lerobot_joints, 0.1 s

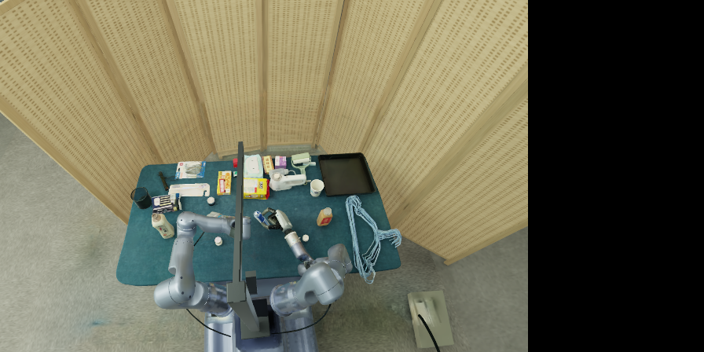R joints 31 -115 10 -58 -86 69 38, 393 -36 113, 8 99 9, 99 -9 5, 31, tips -11 96 125, -22 125 148, -25 79 87, -35 84 69, -49 88 54. L joints -82 -102 -48 -89 -46 117 50, 355 174 125, 1 -14 -99, 54 83 -11, 51, tips -13 79 139, -3 122 160, 12 71 99, 28 78 86, 43 81 74. Camera -168 -49 1384, 54 0 -84, -3 -100 -2
{"right_j1.pos": 31.4, "right_j2.pos": -115.4, "right_j3.pos": 9.9, "right_j4.pos": -57.7, "right_j5.pos": -85.6, "right_j6.pos": 68.8, "right_j7.pos": 38.1, "right_grip.pos": 33, "right_thumb_x.pos": -10.6, "right_thumb_y.pos": 95.6, "right_thumb_z.pos": 124.7, "right_index_x.pos": -21.9, "right_index_y.pos": 125.5, "right_index_z.pos": 147.9, "right_middle_x.pos": -25.2, "right_middle_y.pos": 78.6, "right_middle_z.pos": 86.8, "right_ring_x.pos": -35.3, "right_ring_y.pos": 83.8, "right_ring_z.pos": 68.7, "right_little_x.pos": -48.7, "right_little_y.pos": 88.0, "right_little_z.pos": 54.3, "left_j1.pos": -82.2, "left_j2.pos": -102.1, "left_j3.pos": -48.0, "left_j4.pos": -89.5, "left_j5.pos": -45.6, "left_j6.pos": 116.6, "left_j7.pos": 49.9, "left_grip.pos": 53, "left_thumb_x.pos": -12.7, "left_thumb_y.pos": 78.9, "left_thumb_z.pos": 139.1, "left_index_x.pos": -3.2, "left_index_y.pos": 121.6, "left_index_z.pos": 160.1, "left_middle_x.pos": 12.5, "left_middle_y.pos": 70.6, "left_middle_z.pos": 98.6, "left_ring_x.pos": 28.3, "left_ring_y.pos": 78.0, "left_ring_z.pos": 85.9, "left_little_x.pos": 42.7, "left_little_y.pos": 81.1, "left_little_z.pos": 73.7}

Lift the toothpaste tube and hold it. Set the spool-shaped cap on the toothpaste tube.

{"right_j1.pos": 31.4, "right_j2.pos": -115.4, "right_j3.pos": 9.9, "right_j4.pos": -57.7, "right_j5.pos": -85.6, "right_j6.pos": 68.8, "right_j7.pos": 38.1, "right_grip.pos": 25, "right_thumb_x.pos": -10.6, "right_thumb_y.pos": 95.6, "right_thumb_z.pos": 124.8, "right_index_x.pos": -21.9, "right_index_y.pos": 125.5, "right_index_z.pos": 147.9, "right_middle_x.pos": -25.2, "right_middle_y.pos": 78.6, "right_middle_z.pos": 86.8, "right_ring_x.pos": -35.3, "right_ring_y.pos": 83.8, "right_ring_z.pos": 68.7, "right_little_x.pos": -48.7, "right_little_y.pos": 88.0, "right_little_z.pos": 54.3, "left_j1.pos": -83.2, "left_j2.pos": -110.5, "left_j3.pos": -43.6, "left_j4.pos": -79.6, "left_j5.pos": -44.1, "left_j6.pos": 117.0, "left_j7.pos": 46.8, "left_grip.pos": 61, "left_thumb_x.pos": -12.7, "left_thumb_y.pos": 79.3, "left_thumb_z.pos": 138.6, "left_index_x.pos": -3.0, "left_index_y.pos": 120.9, "left_index_z.pos": 160.0, "left_middle_x.pos": 12.5, "left_middle_y.pos": 70.6, "left_middle_z.pos": 98.6, "left_ring_x.pos": 28.3, "left_ring_y.pos": 78.0, "left_ring_z.pos": 85.9, "left_little_x.pos": 42.7, "left_little_y.pos": 81.1, "left_little_z.pos": 73.8}
